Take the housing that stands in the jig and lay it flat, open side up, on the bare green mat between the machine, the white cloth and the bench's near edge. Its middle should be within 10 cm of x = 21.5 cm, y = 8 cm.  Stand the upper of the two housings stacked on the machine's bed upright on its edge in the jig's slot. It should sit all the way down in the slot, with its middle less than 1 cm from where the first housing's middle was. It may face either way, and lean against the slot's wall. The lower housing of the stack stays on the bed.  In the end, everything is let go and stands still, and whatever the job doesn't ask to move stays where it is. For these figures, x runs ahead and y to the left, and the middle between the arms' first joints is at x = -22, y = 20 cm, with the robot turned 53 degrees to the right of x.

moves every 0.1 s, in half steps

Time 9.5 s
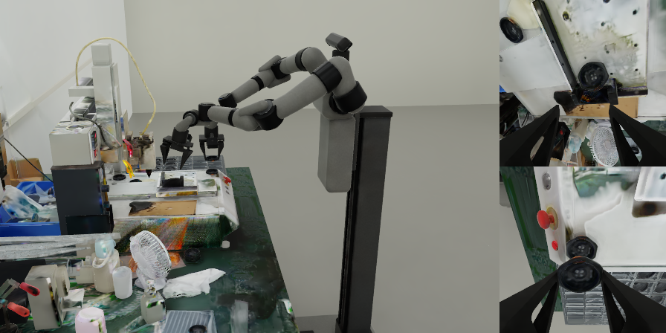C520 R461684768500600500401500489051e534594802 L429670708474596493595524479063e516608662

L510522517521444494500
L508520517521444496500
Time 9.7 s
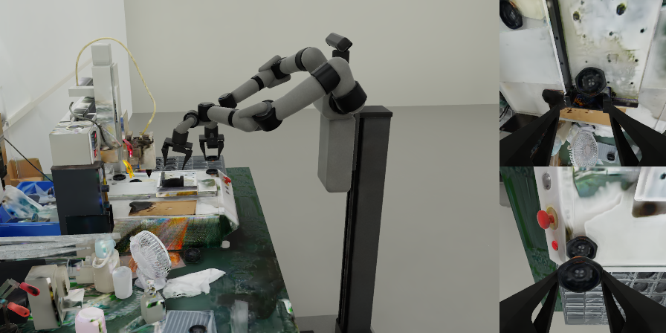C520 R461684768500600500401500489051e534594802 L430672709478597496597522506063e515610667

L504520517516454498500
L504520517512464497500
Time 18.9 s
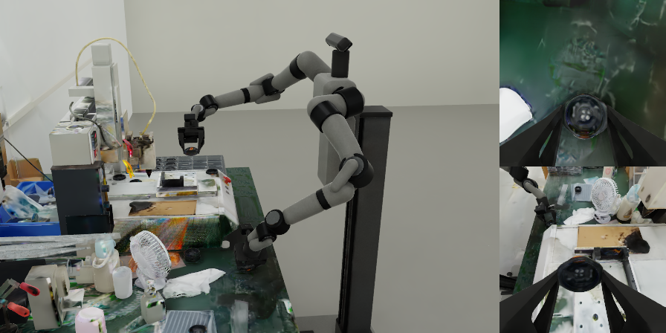C520 R445661721506557418400501493051e525612794 L497734636482588544596507526052e579637610

L502502496
L500502496
hold
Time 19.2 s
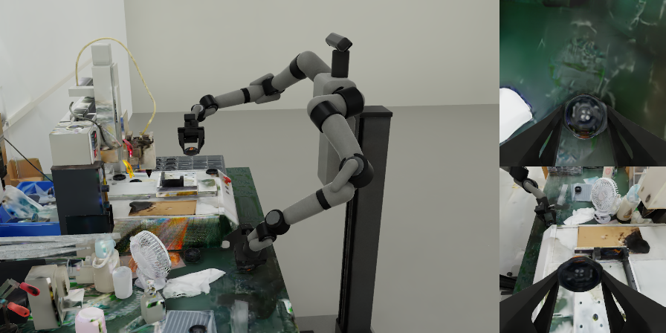C520 R445661721506557418400501493051e525612794 L497734636482588544596507526052e579637610

hold
L500502498500500500515
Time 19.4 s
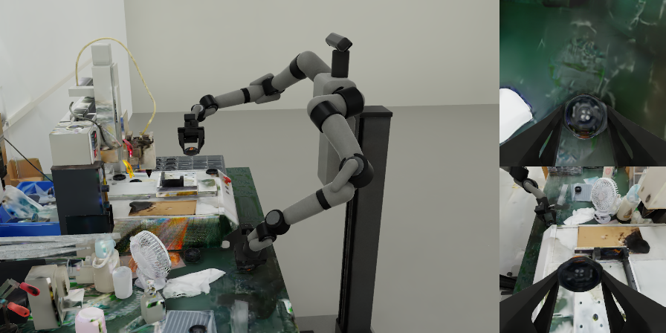C520 R445661721507557418400501493051e525612794 L497734636481588544596507526053e579637610

L500500498500500500515
L500496498500500500511
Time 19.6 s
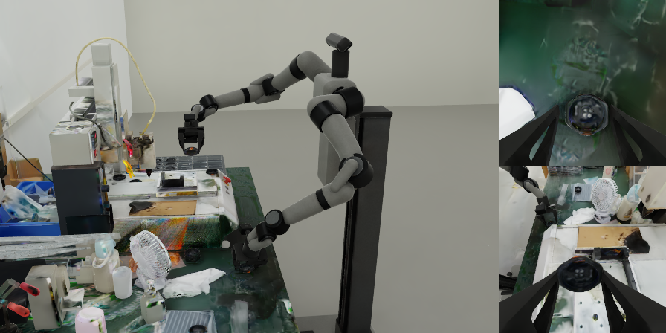C520 R445661721507557418400501493051e525612794 L497734635481588544596508526064e579637610

L502494502
L500476504
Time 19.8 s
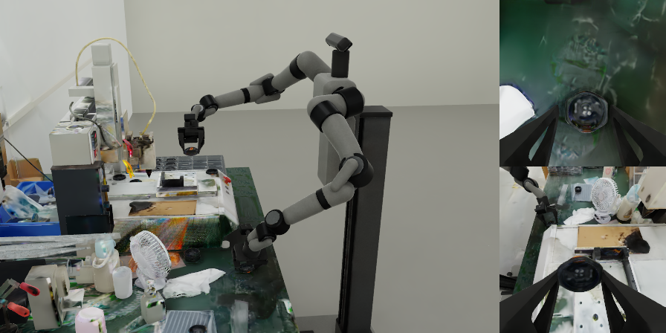C520 R445661721507557418400502493051e525612794 L497733634482588543596507526065e579636609

L497458506
L493436509
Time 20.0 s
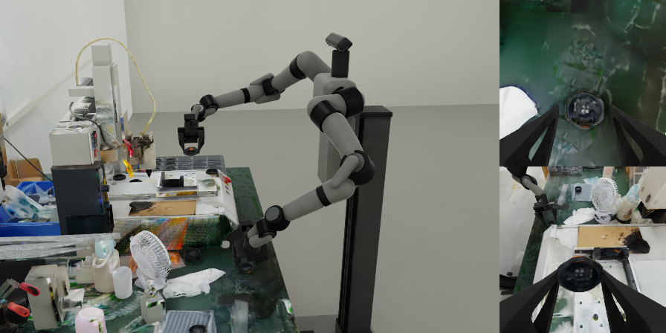C520 R445661721507557418400502493051e525612794 L498729635483588544597506525065e579633607

L493426507
L490448503
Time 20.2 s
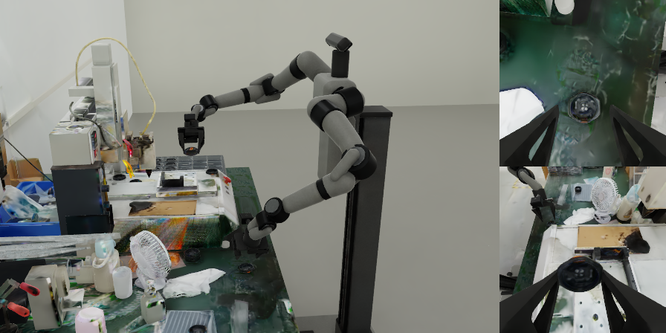C520 R445661721507557418400502493051e525612794 L498723636483588544597506525065e579628605

L492478501
L493492505
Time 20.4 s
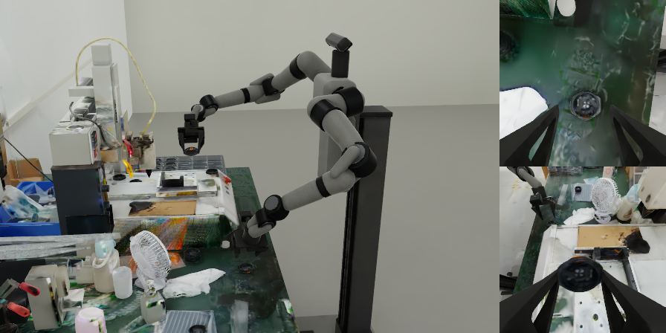C520 R445661721507557418400502493051e525612794 L497722635483588544597506525065e579627605

L493492505
L493494505
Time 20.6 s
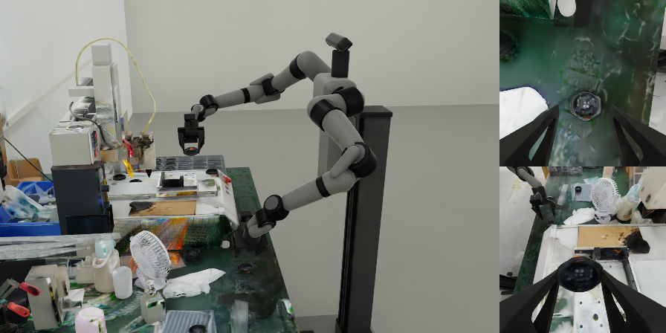C520 R445661721507557418400502493051e525612794 L497722635483588544597506525065e579627605

L495494506
L496496504
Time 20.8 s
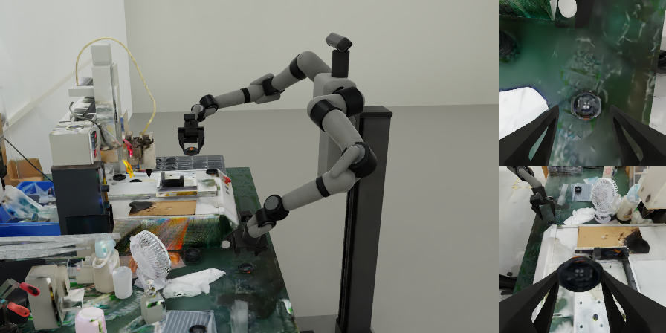C520 R445661721507557418400502493051e525612794 L497722635483588544597506525065e579627605

L496496504
hold
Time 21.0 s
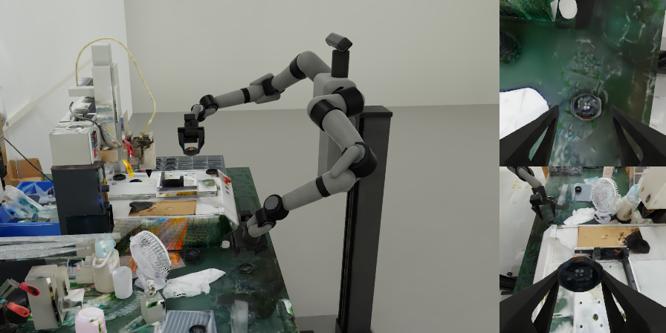C520 R445661721507557418400502493051e525612794 L497722636482588544597507525065e579627605

hold
hold
L491476509497510508468
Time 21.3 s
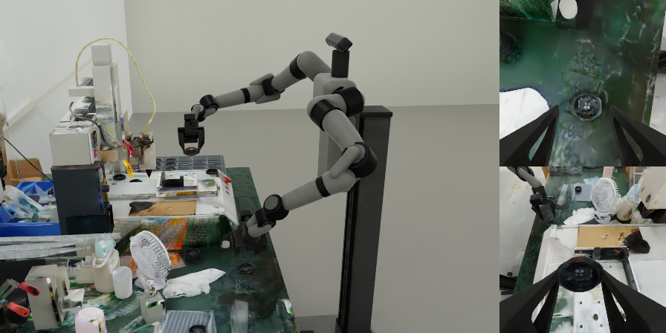C520 R445661721507557418400502493051e525612794 L497721636482588545597507525059e579626604

L482452516495520513468
L465416522487534525481
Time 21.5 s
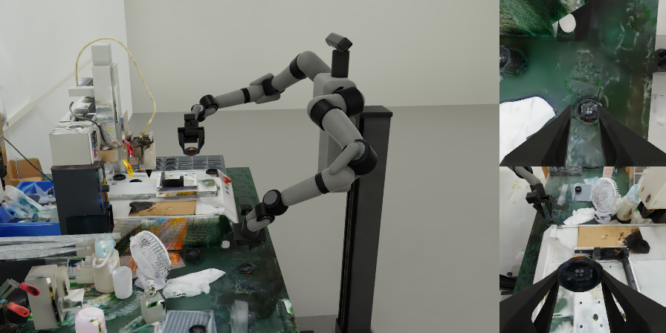C520 R445661721507557418400502493051e525612794 L495716639481587545598512517032e579623603

L453394523482542534500
L447380529482548538500
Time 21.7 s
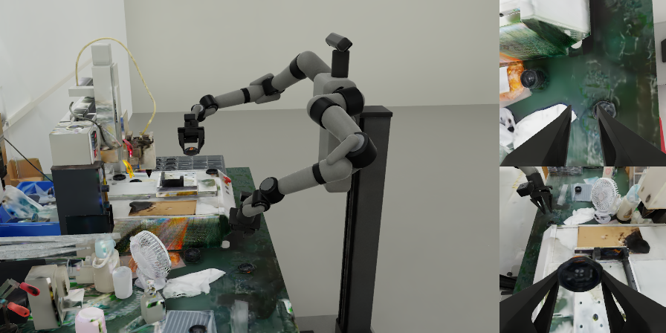C520 R445661721507557418400502493051e525612794 L490704643477587544597525501032e577617602

L453384527480546536500
L452388537480546536500
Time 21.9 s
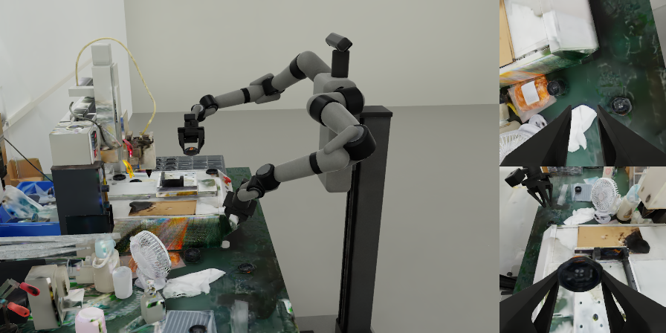C520 R445661721507557418400502493051e525612794 L487696645474587543593534488032e576612601

L449390547482548536500
L447398561484546535500
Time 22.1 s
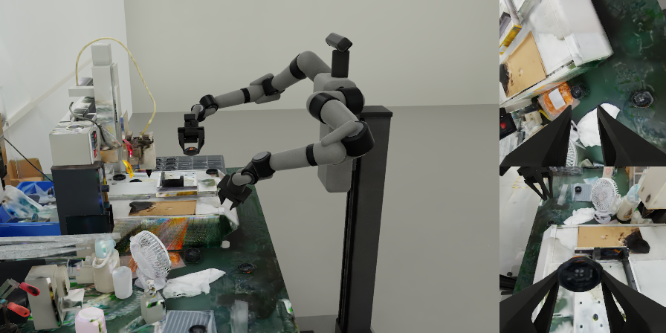C520 R445661721507557418400502493051e525612794 L480682651468585542582547467032e574610600

L448404575482544532500e471514507
L448414591484542533500e460536516
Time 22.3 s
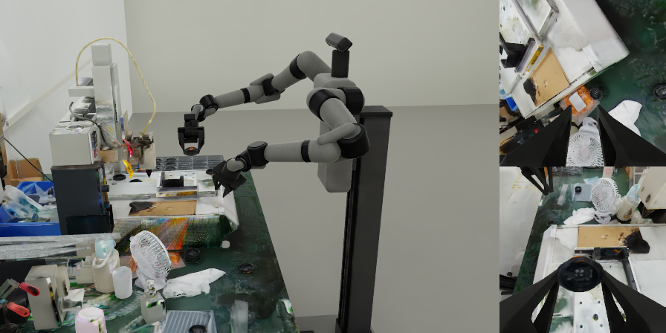C520 R445661721507557418400502493051e525612794 L476675657466584542573552456032e573611601

L445416601484542533500
L446430611489538529500
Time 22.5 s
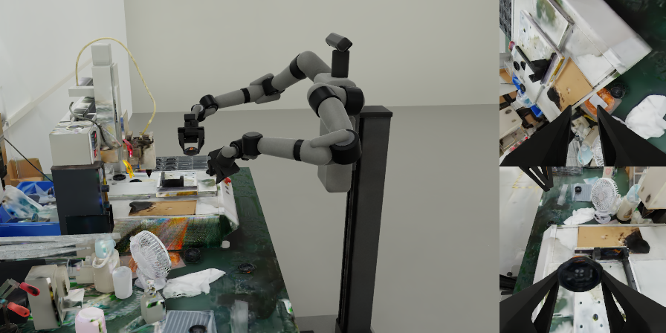C520 R445661721507557418400502493051e525612794 L470666666462582543559557443032e568616603

L449442617489534525500
L448448615488532523500
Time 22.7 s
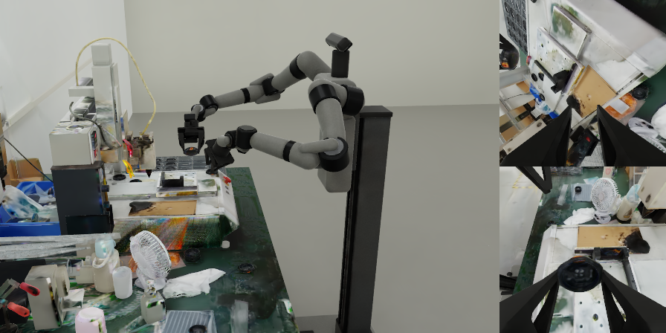C520 R445661721507557418400502493051e525612794 L465660681461580546544560433032e559624609

L446446615487532525500e407522559
L443444617489532527500e405506562
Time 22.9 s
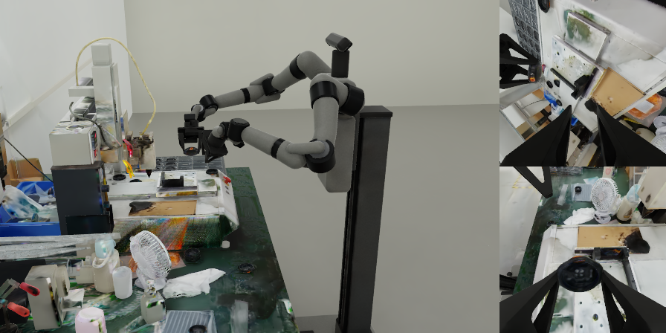C520 R445661721507557418400502493051e525612794 L460655693459578548530561427032e550626615

L446444615487532527500
L451458599490526521500
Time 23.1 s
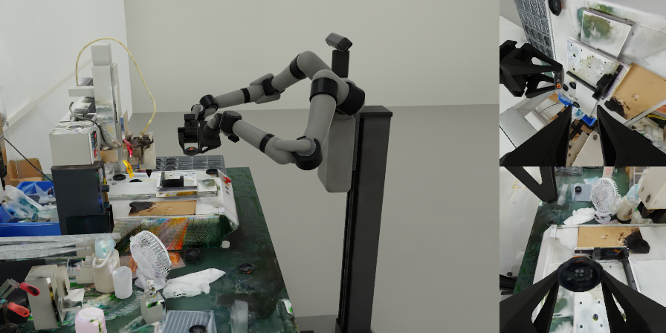C520 R445661721507557418400502493051e525612794 L455649704457576550517561422032e542627621

L459476582490520515500
L470506551493510507500
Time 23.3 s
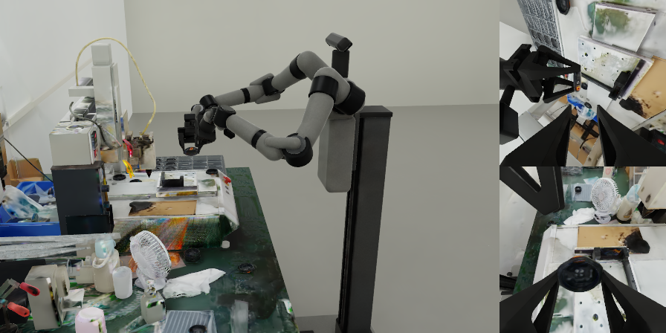C520 R445661721507557418400502493051e525612794 L451647711457575550510559420032e536627627

L478522534496504504500
L488524519
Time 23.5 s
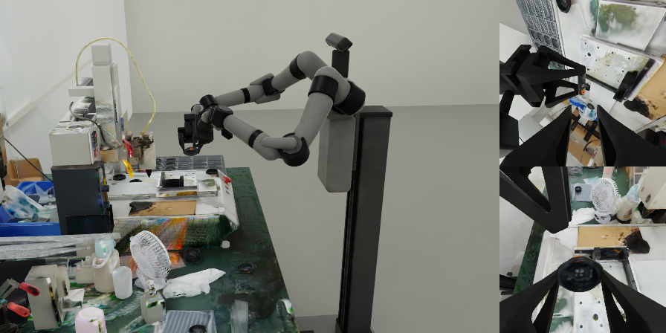C520 R445661721507557418400502493051e525612794 L449649714457575550509559420032e534627629

L491522509
L495512506
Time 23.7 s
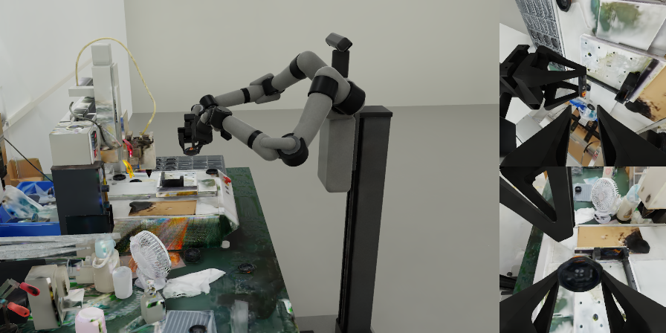C520 R445661721507557418400502493051e525612794 L448650715457575550509559420032e534628631

L500512500
L502508500
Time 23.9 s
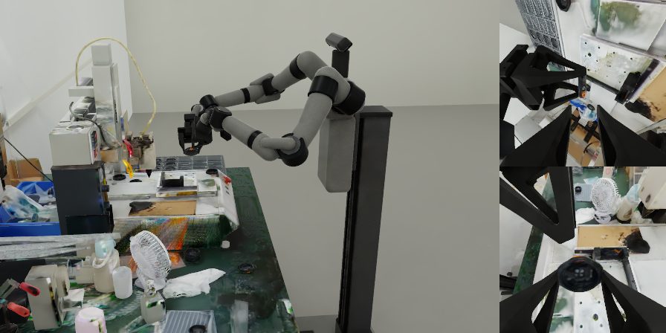C520 R445661721507557418400502493051e525612794 L448650715457575550509559420032e533628631

L502508500
L500510500
L500510500
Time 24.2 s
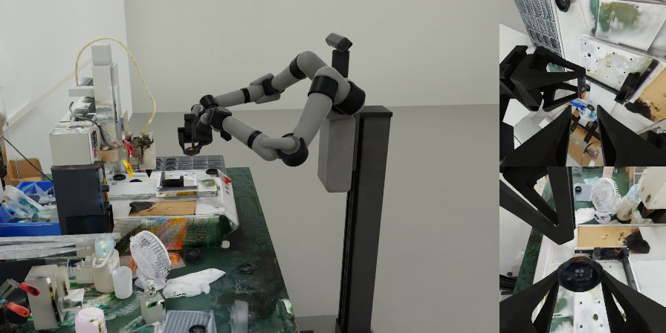C520 R445661721507557418400502493051e525612794 L448651715457575550509558419032e533628631

L500506498
hold
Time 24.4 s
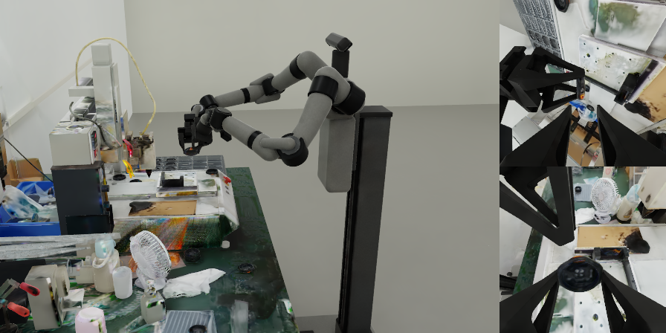C520 R445661721507557418400502493051e525612794 L448651715457575549509558419032e533628631

hold
L491514513
L481526524
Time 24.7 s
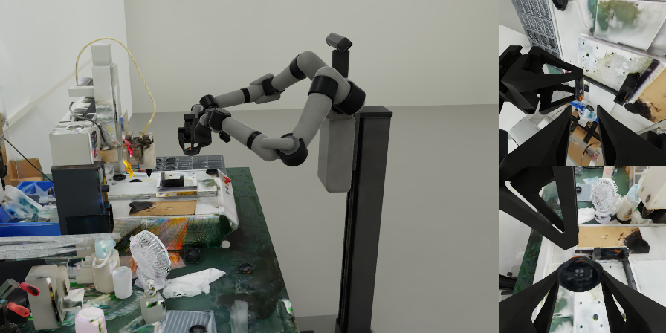C520 R445661721507557418400502493051e525612794 L447653716457576549509557419032e533628632

L485526527
L490516521
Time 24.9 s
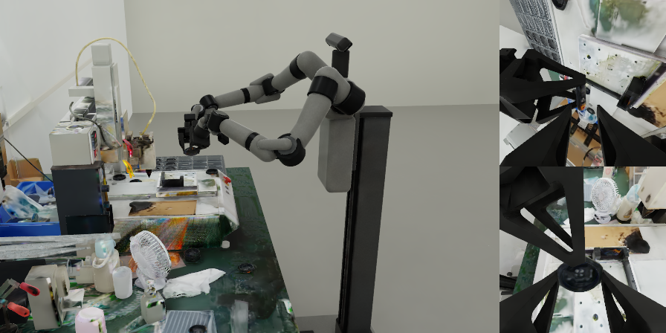C520 R445661721507557418400502493051e525612794 L446655718457576549509558419032e531629635

L493510511
L495510508
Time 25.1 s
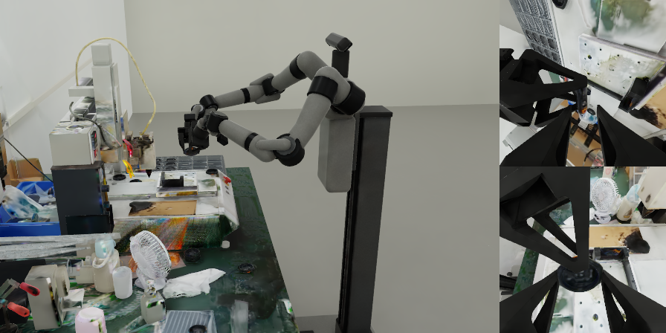C520 R445661721507557418400502493051e525612794 L445656719457576549509558419032e531629636

L497504506
hold
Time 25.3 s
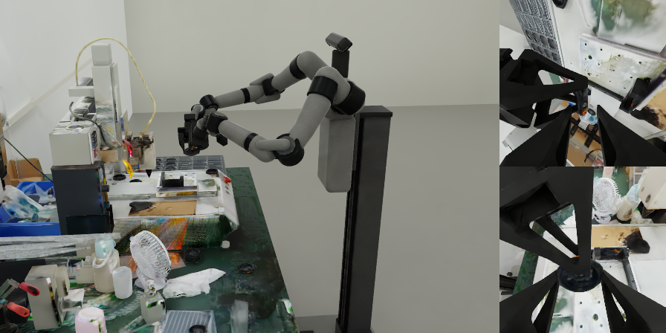C520 R445661721507557418400502493051e525612794 L445657720457576549509558419032e531630636

hold
hold
hold
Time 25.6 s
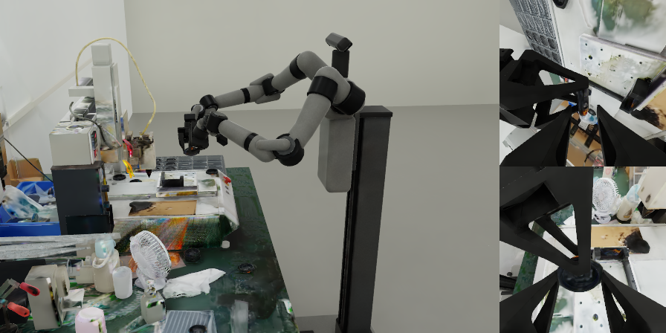C520 R445661721507557418400502493051e525612794 L445657720457576549509558419032e531630636

L500500500500500500468
L500500500500500500468
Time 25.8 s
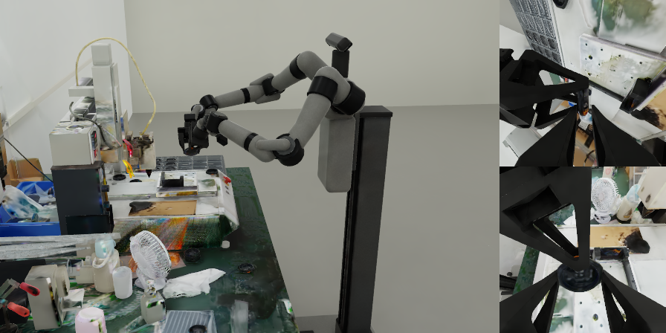C520 R445661721507557418400502493051e525612794 L445657720457576549509558419019e531630636

L500500500500500500482
L500500498500500500490
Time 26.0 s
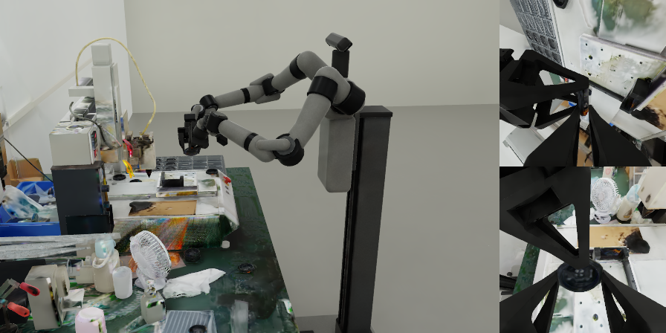C520 R445661721507557418400502493051e525612794 L445657720457575549509558419011e531630636

L500500500500500500490
L500500498500500500490
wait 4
R500500500500500500522
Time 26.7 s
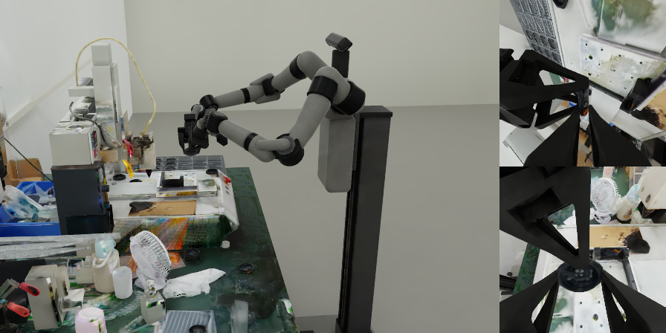C520 R445661721507557418400502493051e525612794 L445657720457575549509558419011e531630636

R500500502500500500522
R499492512500500500516
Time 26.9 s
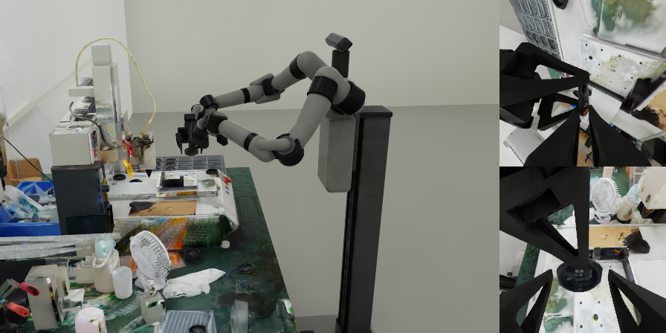C520 R445661721507557418400502493071e525612794 L445657720457576549508558419011e531630636

R498486522
R495468544 L491500493492500499490
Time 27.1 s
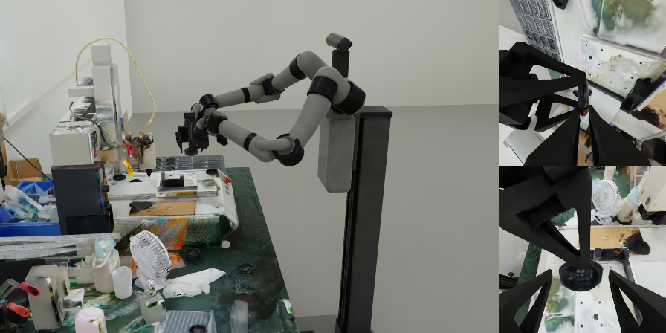C520 R445660722508556418400502492071e525612794 L445657720457576549508558419011e531630636

R493456568 L484500484484500498490
R491456567 L469498471468500497490
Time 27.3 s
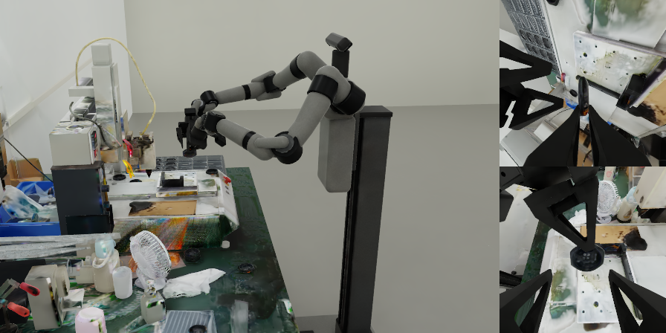C520 R445656729508556418400503492071e527609797 L442658717458579543509551415011e528627637

R490460555 L464496464458500496490
R494472534 L460490464456500495490
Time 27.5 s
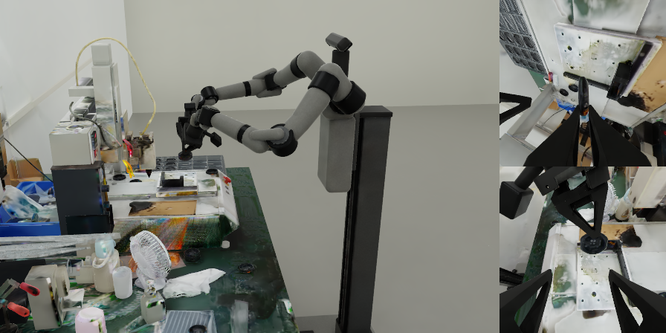C520 R445653734508557418400502492071e528607798 L438658713459586531510538408011e525621640

R495480526 L461490466458500498490
R499486514 L459494466458500498490
